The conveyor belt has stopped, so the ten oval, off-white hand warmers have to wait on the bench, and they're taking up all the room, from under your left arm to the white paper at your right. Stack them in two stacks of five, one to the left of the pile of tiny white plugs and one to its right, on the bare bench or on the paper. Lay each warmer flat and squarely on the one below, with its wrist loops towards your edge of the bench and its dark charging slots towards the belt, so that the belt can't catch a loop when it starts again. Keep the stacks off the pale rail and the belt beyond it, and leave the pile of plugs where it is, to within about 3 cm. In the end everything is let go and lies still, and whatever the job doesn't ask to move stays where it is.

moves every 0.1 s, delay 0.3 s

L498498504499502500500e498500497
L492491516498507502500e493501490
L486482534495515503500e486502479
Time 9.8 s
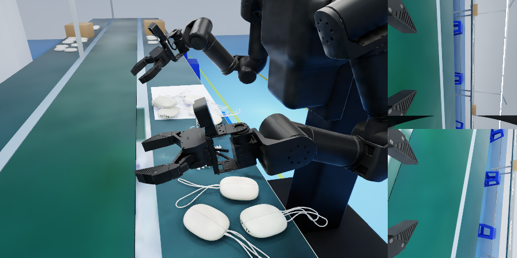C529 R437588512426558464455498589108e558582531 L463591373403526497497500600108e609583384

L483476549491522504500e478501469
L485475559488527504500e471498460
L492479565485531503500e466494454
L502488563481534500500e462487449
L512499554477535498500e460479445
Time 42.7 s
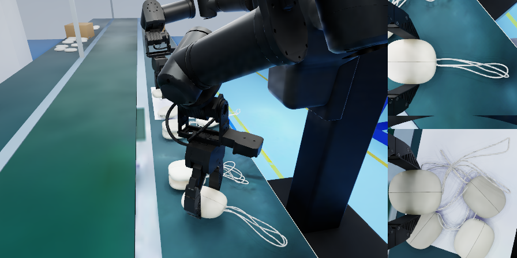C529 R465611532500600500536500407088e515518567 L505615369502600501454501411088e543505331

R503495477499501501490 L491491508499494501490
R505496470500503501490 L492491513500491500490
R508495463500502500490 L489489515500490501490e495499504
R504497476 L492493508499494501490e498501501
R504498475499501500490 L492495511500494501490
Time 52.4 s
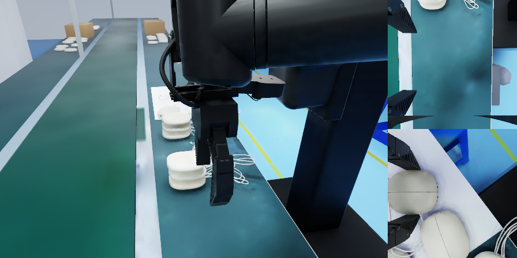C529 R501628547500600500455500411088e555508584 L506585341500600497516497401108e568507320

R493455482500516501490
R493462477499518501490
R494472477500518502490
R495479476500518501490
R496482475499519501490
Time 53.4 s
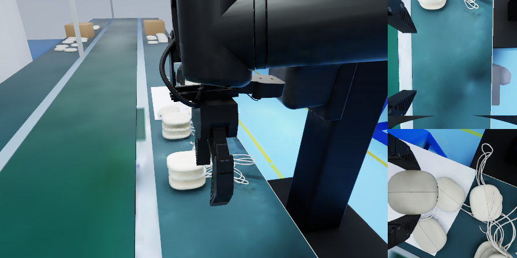C529 R499604531500600501415500448088e560506585 L506585341500600497516497401108e568507320

R496496474499518501490
R496497474499517500490
R495497474500517501490
R494496475500518501490
R492494474500517502490
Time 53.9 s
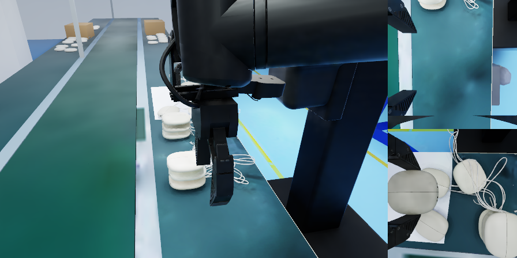C529 R498602518501600500401501486088e543512582 L506585341500600497516497401108e568507320

R489495475500520502490e449506470
R493495471500523500490e450505467
R495494467500526500490e453502467
R496491463500529499490e457498468
R494489461500532499490e462494470
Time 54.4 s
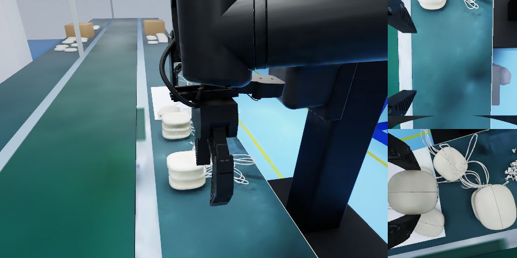C529 R496603510500600500400500510088e524513574 L506585341500600497516497401108e568507320

R491488462501534499490e467492472
R489490467503535500490e473492476
R489493473504532500490e479494480
R492498478503526499490
R495500479501521499490
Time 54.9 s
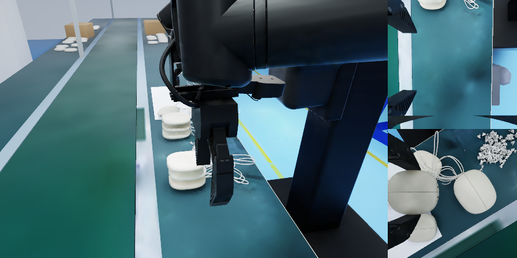C529 R495602496500600497410501543088e512513565 L506585341500600497516497401108e568507320

R496500479500519500490
R497500479500519500490
R499500478500519500490
R499501478500519500490
R500500487500510500490
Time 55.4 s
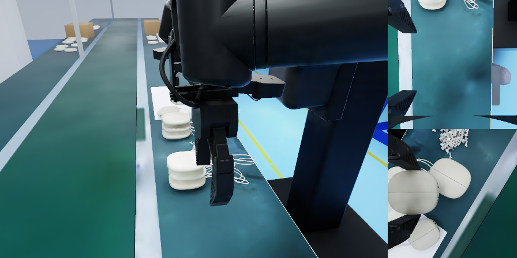C529 R491601484500600500438500579088e505513558 L506585341500600497516497401108e568507320

R500500488499508500490
R498499486499512500490
R500499486500512499490
R500499491500506500490e495494493
R500500492500505500490e495493494
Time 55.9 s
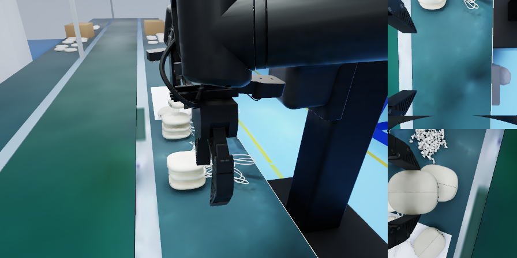C529 R490601476500600500461500592088e502514554 L506585341500600497516497401108e568507320

R498499493500506500490
R498499492500506500490
R499499493500506500490
R500499492500506500490
R500499492500506500490
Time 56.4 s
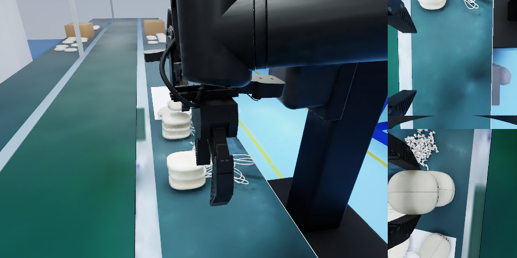C529 R490601471501600500475500597088e499514551 L506585341500600497516497401108e568507320

R500499495499503500490
R500499498e499495499
Re499495499
hold
hold
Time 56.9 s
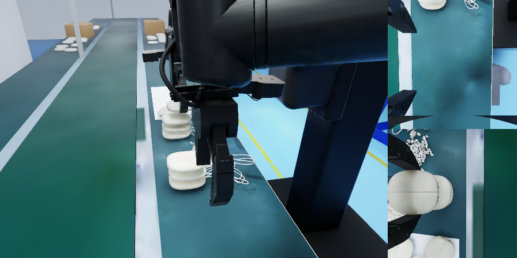C529 R490601469501600500482500598088e498514549 L506585341500600497516497401108e568507320

hold
R492503498
R485506497500501499490
R487509499
R493511499
R499510500
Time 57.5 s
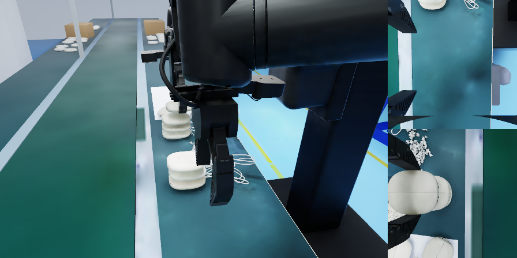C529 R488602468501600499482501598088e498513548 L506585341500600497516497401108e568507320

R500507501
R500504501500500500520
R500503501500500500520
R500502501500500499517
R501502501500500499508
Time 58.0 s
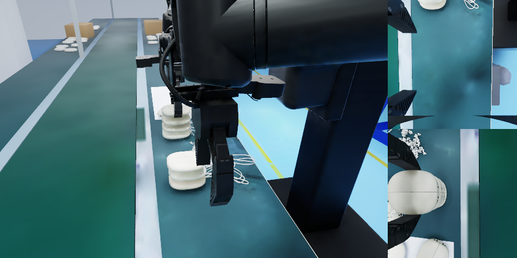C529 R485605467501600500483501599089e497514546 L506585341500600497516497401108e568507320

R505492504500498500500
R509481507500496500500
R515478513500492501500
R521481518500488501500
R523485520500488500500
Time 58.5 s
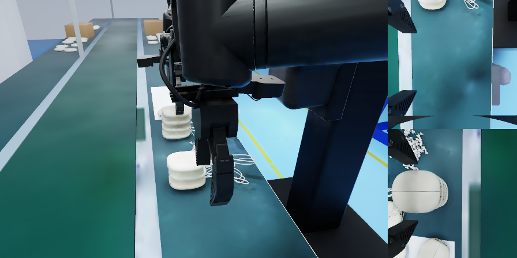C529 R487604469502600500481501598108e498514548 L506585341500600497516497401108e568507320

R523491521500488501500
R525497523500487501500
R525499521500488500500
R524501520500489500500e515494516
R526502521500487500500e517495517
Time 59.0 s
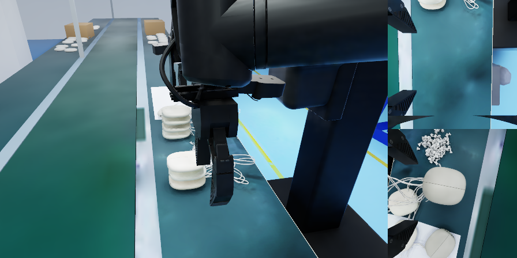C529 R498596478501600500461500592108e504510557 L506585341500600497516497401108e568507320

R524502521500488500500
R520513517500491500500
R518523515500491500500
R521526515501492499500
R514515510501496499500
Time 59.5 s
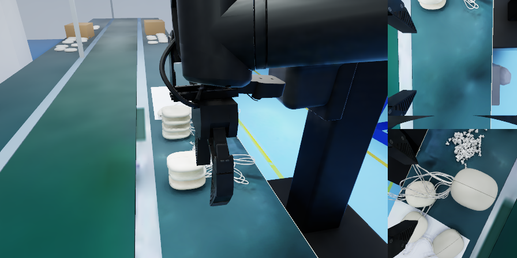C529 R510598488500600500442500581108e512510565 L506585341500600497516497401108e568507320

R508514504
R502518502
R503519502
R503515502
R502512502
